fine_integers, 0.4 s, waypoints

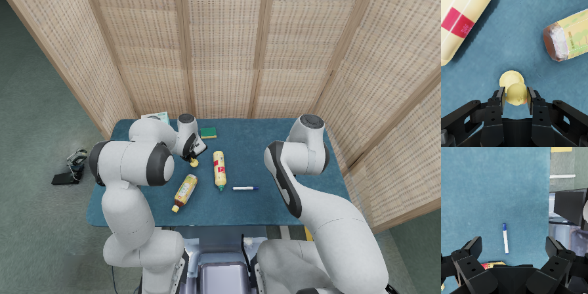R 335 -245 320, 2 0 -100, -100 -1 -2, 85. L 504 180 86, -1 1 -100, -74 67 1, 29. Camera -121 3 1163, 55 2 -84, 6 -100 1
33514,-24540,31978,-22248,21975,-275,8495,50401,18043,8557,12664,-28710,-201,2927

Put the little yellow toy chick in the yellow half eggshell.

33509,-24542,31972,-22249,21975,-273,8493,50965,17402,5758,12658,-28736,-46,2
